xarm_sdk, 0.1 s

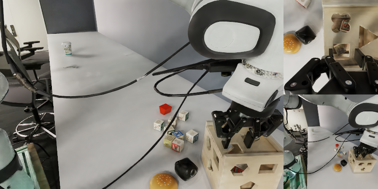R 487 -413 149, 12 15 -98, 80 -61 0, 47. Camera 110 -574 458, 52 73 -45, 81 -59 -4
arm.set_servo_cartesian([487.0, -412.9, 148.7, 179.8, -11.1, 52.8])
arm.set_gripper_position(455)

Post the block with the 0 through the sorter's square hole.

arm.set_servo_cartesian([490.9, -358.8, 175.4, 178.9, -9.8, 59.6])
arm.set_gripper_position(447)
